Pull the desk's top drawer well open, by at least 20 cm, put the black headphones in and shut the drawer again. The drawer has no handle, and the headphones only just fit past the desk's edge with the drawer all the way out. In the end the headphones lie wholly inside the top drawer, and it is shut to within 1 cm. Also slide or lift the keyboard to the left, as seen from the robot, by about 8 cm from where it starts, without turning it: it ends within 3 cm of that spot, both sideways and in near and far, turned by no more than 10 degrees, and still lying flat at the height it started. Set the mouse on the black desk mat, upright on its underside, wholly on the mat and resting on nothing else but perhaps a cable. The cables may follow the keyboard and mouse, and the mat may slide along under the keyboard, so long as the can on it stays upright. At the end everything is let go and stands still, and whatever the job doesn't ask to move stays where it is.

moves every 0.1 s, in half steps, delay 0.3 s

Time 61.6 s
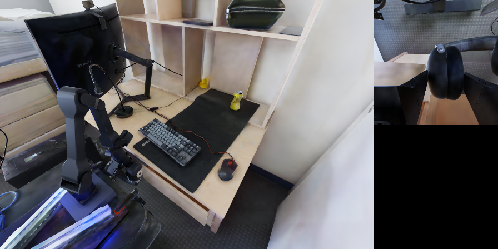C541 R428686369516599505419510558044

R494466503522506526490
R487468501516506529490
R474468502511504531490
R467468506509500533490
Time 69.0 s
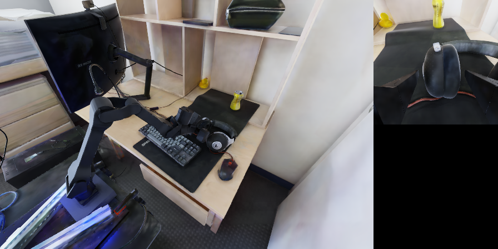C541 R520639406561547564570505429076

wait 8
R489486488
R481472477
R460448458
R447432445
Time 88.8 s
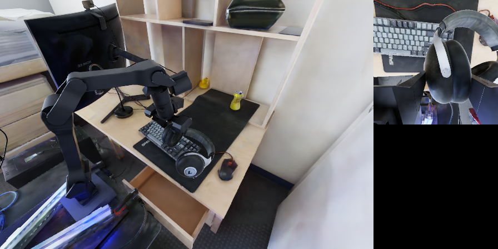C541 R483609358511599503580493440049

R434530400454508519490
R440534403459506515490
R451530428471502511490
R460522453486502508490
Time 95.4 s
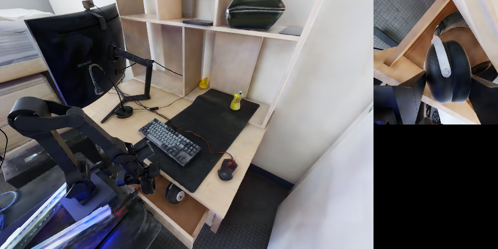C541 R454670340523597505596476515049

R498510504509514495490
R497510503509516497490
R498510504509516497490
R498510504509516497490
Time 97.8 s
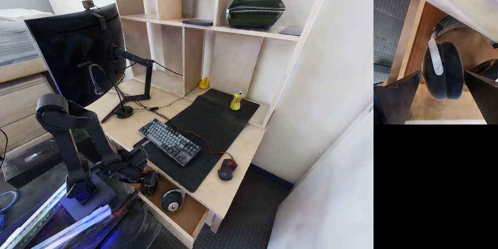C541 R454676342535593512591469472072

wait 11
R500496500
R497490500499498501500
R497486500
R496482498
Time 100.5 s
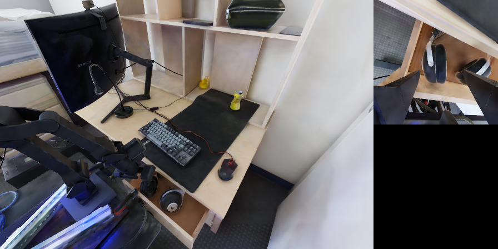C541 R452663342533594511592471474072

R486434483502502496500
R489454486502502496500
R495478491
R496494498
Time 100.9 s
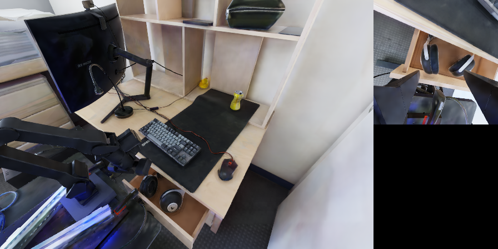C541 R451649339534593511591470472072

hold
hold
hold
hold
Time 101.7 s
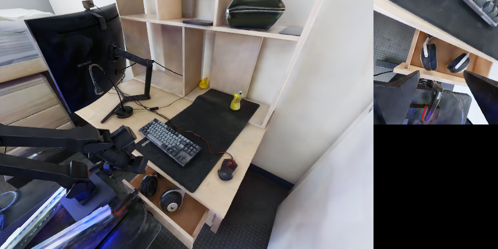C541 R450645338535593511591469472076

R582492427464454512500
R579500421467456515500
R573514408471460519500
R570520400476458521500
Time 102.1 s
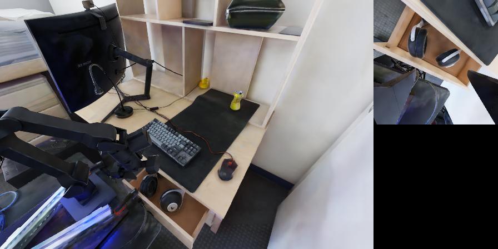C541 R462642329529596501596471502085

R556526399481464521500
R544528405485470520500
R532534412488474520500
R526534414490472518500
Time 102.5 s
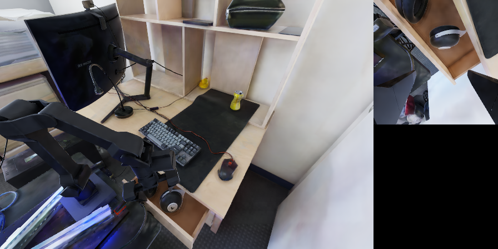C541 R477645310518598491593486533085

R524548410495468518500
R525558404500464520500
R523570417507462516500
R523574431512460513500
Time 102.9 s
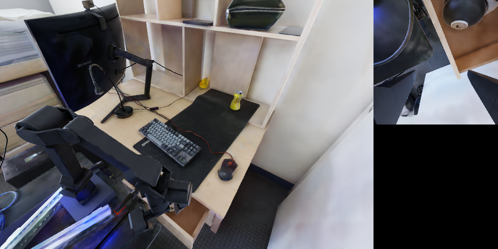C541 R483652293507599487586501551085

R521570455515464507500
R520564469515468505500
R517550483511476500500
R513540490510482499500
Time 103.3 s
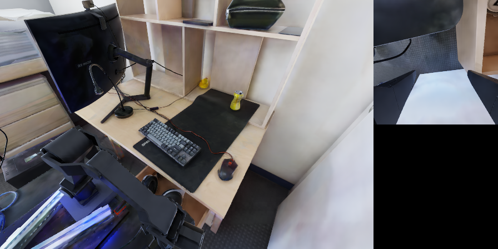C541 R488666278500600493569505572085

R507520496507490499500
R503508497
hold
hold
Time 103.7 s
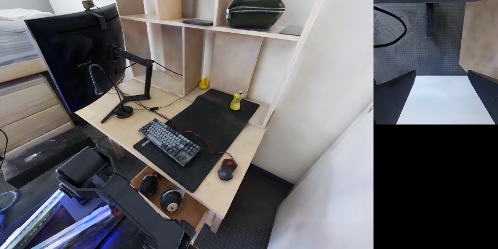C541 R490675274500600502558498582085

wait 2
R508500514503506497500
R518502527506510494500
R525504534509512492500
R523504533510510490500
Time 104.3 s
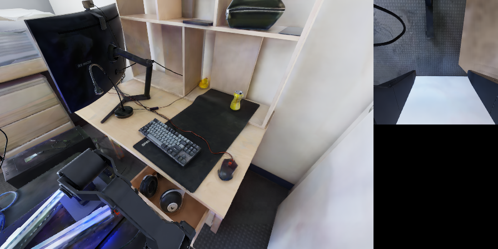C541 R491676275501600503557497582085

R523504533510512490500
R526504539511512492500
R530504546517516489500
R534506556523518486500
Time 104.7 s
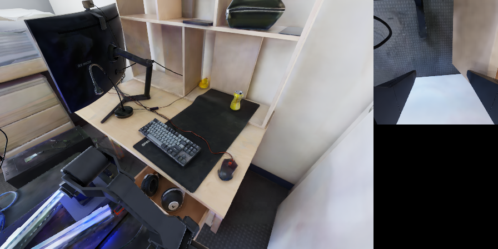C541 R495677280505600508563490577085

R538512557526520484500
R538516555529522481500
R532530539523516481500
R526538525516512479500
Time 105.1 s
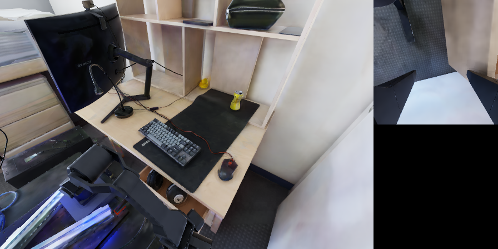C541 R500678290514597518570477568085

R522544515507506482500
R518546516505502485500
R517540514500500486500
R515536513499498487500
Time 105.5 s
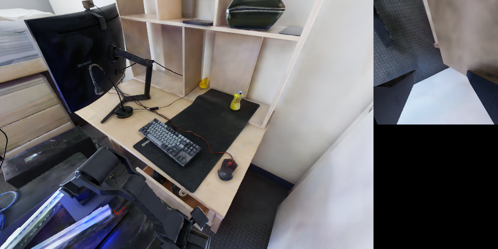C541 R507684297530591529572459555084

R514532514499498487500
R511534514496496487500
R514532517495492486500
R517532517495490486500
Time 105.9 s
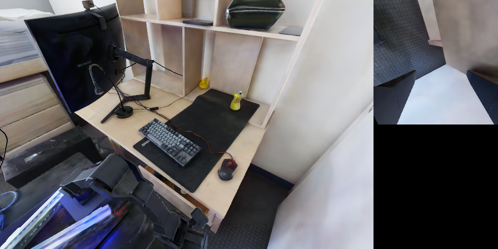C541 R510692299539588529568452555084

R500500500500500500500
R500500500500500500500
hold
R492504497
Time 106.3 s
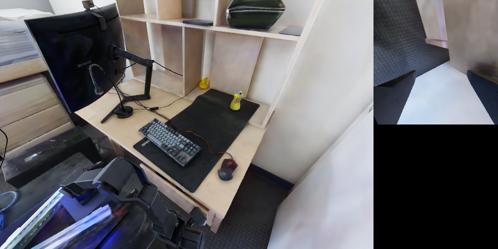C541 R509696301541586529566449556084

R496502498
hold
hold
hold
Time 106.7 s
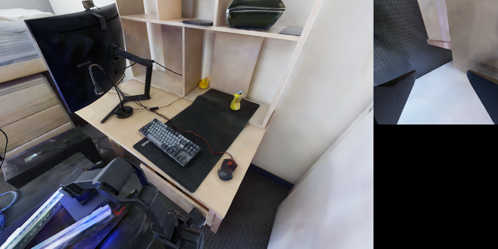C541 R509696301541586529566450556084

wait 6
R496504501506510506500
R494506503510520510500
R494508500512524513500
R493510501512524513500
R497516500510520510500
R499524499505518509500
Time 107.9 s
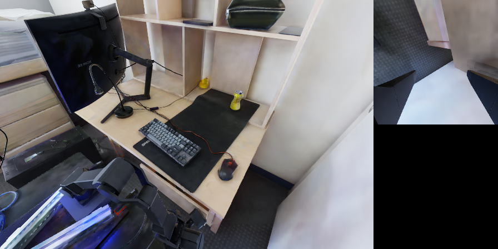C541 R508697301540587529572450548084

R503526497496500501500
R510520499490484493500
R511514500487476490500
R510514502487478490500
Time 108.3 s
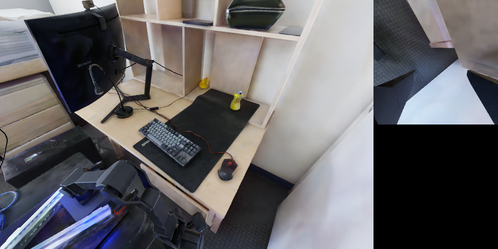C541 R507700301538588529581453536084

R511510503489480488500
R511510503489478488500
R511510503488476487500
R514508506486472486500
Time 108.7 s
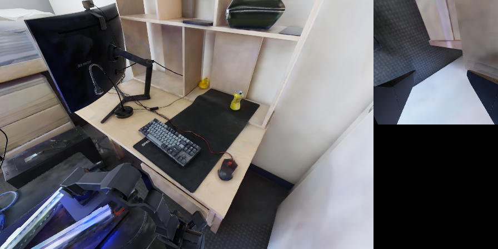C541 R510703301540587528572451550084

R520506515488474484500
R525502520489476483500
R523500527495484486500
R521498530499490490500
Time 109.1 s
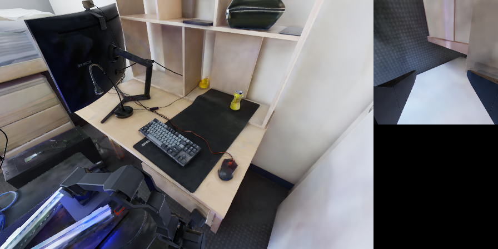C541 R513704301544586527557450565084

R519496532503494494500
R519496532
R522490517496492484500
R525486503488486470500
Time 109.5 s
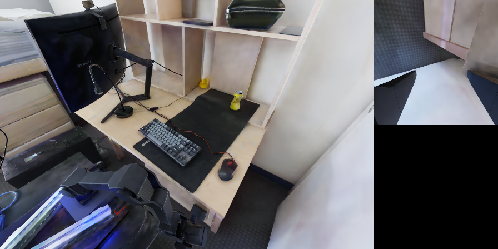C541 R517704306548583529546448572084

R521484496479478470500
R514486495475474474500
R509492497483482486500
R503498500493494496500
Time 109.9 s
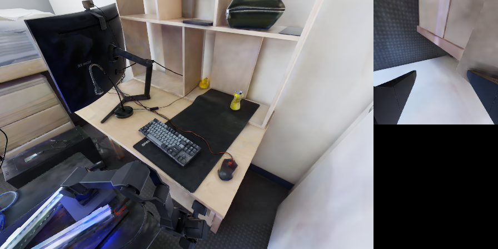C541 R521702309556577529534446577084

hold
hold
hold
hold
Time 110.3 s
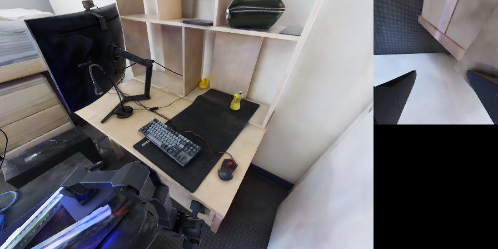C541 R523701308560575528521452585084

R509502497489486494500
R517506495479474487500
R568462565468456450500
R615414637466446419500
R583434609480464442500
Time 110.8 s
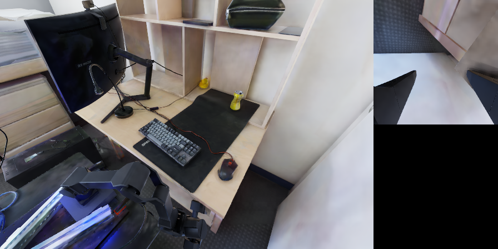C541 R524701308560575528515455588084

R500500500500500500500
R500500500500500500500
R475518463504510516500
R497510511
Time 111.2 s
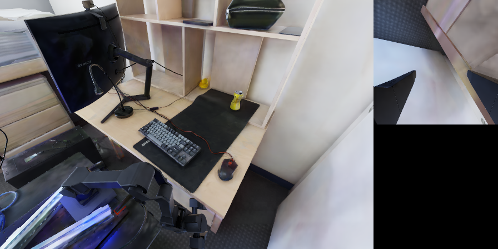C541 R530699318568567532490466593085

R508492506
R500500494
hold
hold
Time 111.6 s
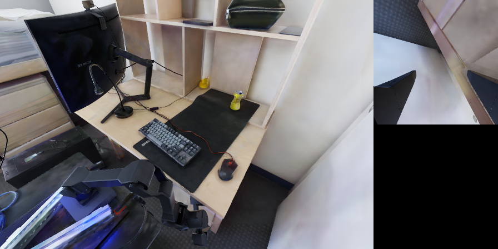C541 R529701316565569531494465593085

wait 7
R506494506499498496500
R511486512497496491500
R512484516497496491500
R517480517496494490500
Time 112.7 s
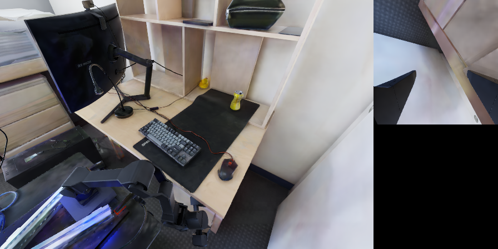C541 R529701316565569530494465593085

R515480519495494489500
R518480519493494487500
R517482517495496489500
R515484516495496489500
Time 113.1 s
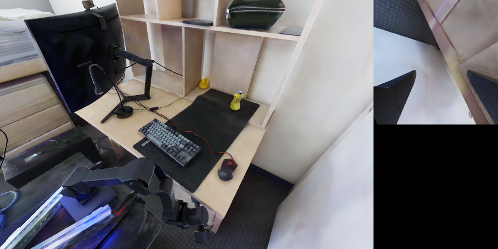C541 R531698318569566531489467594085

R508490509497496491500
R503496503
hold
hold
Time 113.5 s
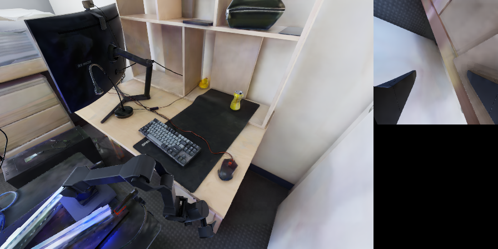C541 R535694322573561531484472595085

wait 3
R526482525498490472500
R554464545498482443500
R560422554496482412500
R553390549494488395500
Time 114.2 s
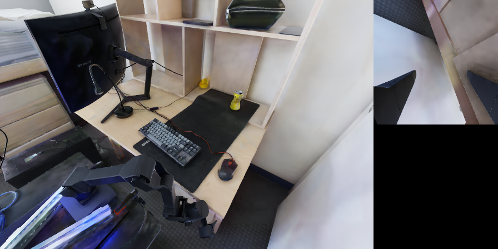C541 R535694322574559532482473594085

R532414530496494429500
R511466512499498476500
hold
hold
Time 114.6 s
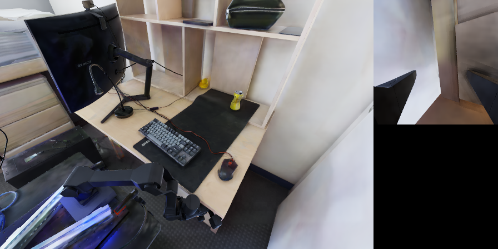C541 R546679331591513539462493592084

hold
hold
hold
hold
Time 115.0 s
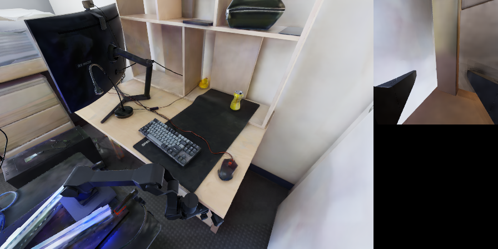C541 R546677332592509539461495592084

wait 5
R503502486500504503500
R508504476500508508500
R512510461501514516500
R512514455500516520500
R506518461499514525500
R503522469499512528500
R496526479501508530500
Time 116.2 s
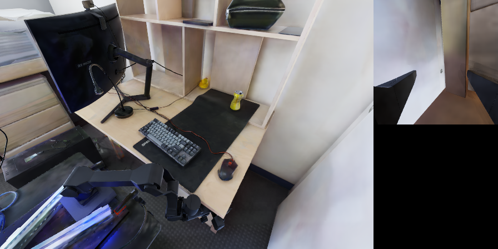C541 R548678327593515534467493594084

R489530486501506530500
R475534491502502531500
R468538498505500534500
R456540503508498537500
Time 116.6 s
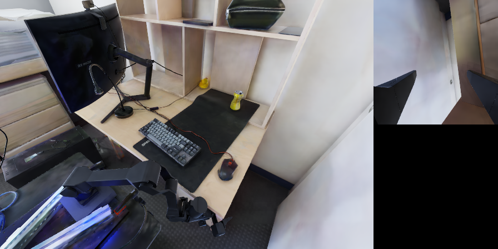C541 R548683321591533526477487596084

R450536512509496536500
R453528515511496531500
R454528519512496530500
R474512511507498516500
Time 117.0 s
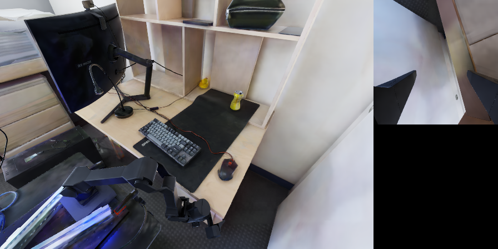C541 R541690320581552528481479596084

R490504504
hold
hold
hold
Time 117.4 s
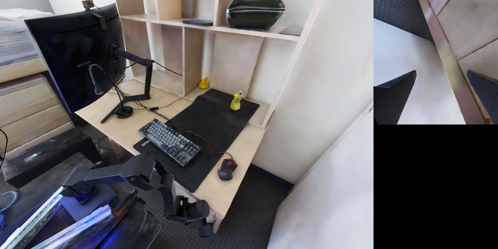C541 R534694323571562533483470594084

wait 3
R493510487503508509500
R489518474502514517500
R481528454506524530500
R473532443508530537500
R465530431509540541500
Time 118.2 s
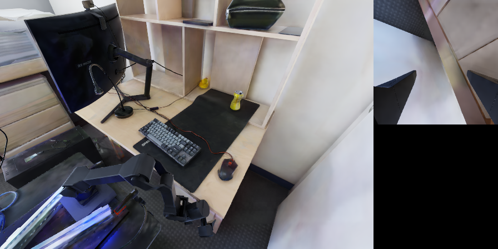C541 R534695322570564531486469594084

R462524426509546544500
R461508424510546543500
R459498426511546540500
R465484437506538533500
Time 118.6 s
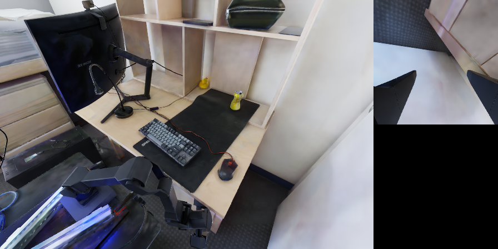C541 R527702309557579520517465592084

R469476444504532530500
R476466451501524524500
R478458457501520521500
R485444462501518518500
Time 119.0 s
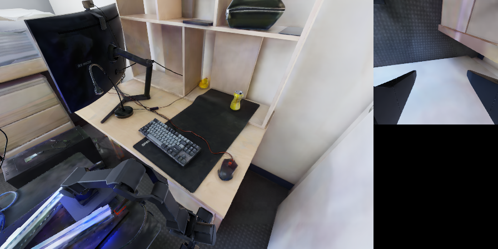C541 R520701295539592510552469580084

R487436466500516517500
R496426476498514513500
R502424484497510511500
R511420492496508507500
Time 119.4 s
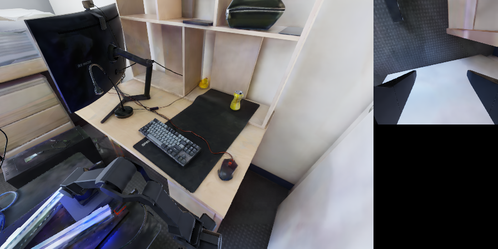C541 R515692287526596506566478572084

R518420499496506504500
R517436506
R514448509499502501500
R510472507
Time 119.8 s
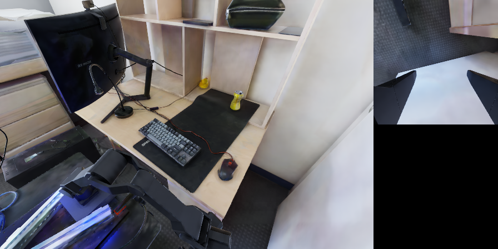C541 R517676283520598502572484567084

R500492503
hold
R499504501
hold
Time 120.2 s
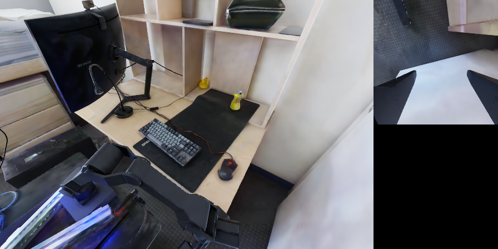C541 R520667285520598501573485567084

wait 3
R507482507499500499500
R511466514
R523436536497502497500
R530418554
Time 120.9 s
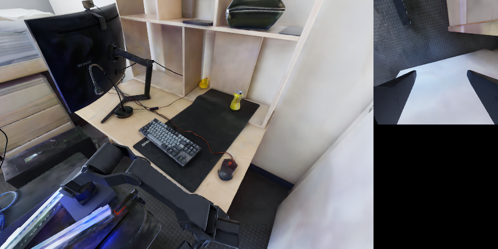C541 R520667285520598501573485567084

R531416578
R528420593500500497500
R519434609504498499500
R512442619506496500500
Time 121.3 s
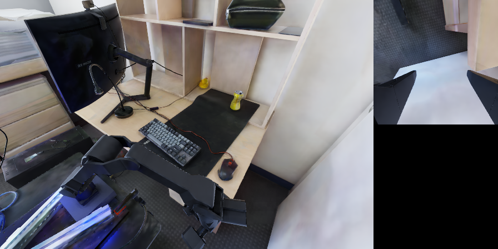C541 R525655293521598499573485566084

R497458624506496506500
R489466627505494509500
R475480627503494514500
R465490625500492517500
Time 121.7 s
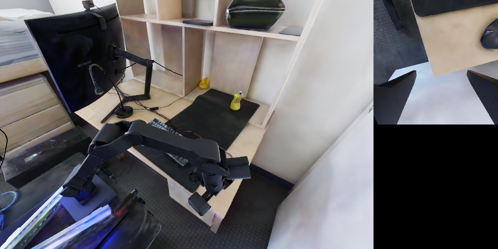C541 R529642315521598501572484567084

R455496618498490518500
R450500612495490518500
R460502583495494515500
R471504556497496511500
